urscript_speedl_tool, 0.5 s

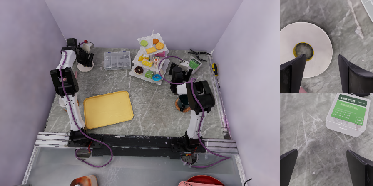R 302 910 650, 43 27 86, 90 -3 -43, 89. L -366 920 722, 29 82 49, 86 0 -50, 57. Camera 972, 1 89 46, 100 -1 0

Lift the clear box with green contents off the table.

speedl(in_tool([-0.019, 0.021, 0.061, -0.30, 0.03, 0.09]), a=5) # right
rq_move(2) # right
speedl(in_tool([0.000, -0.001, -0.001, 0.00, 0.00, 0.00]), a=5) # left
rq_move(93) # left
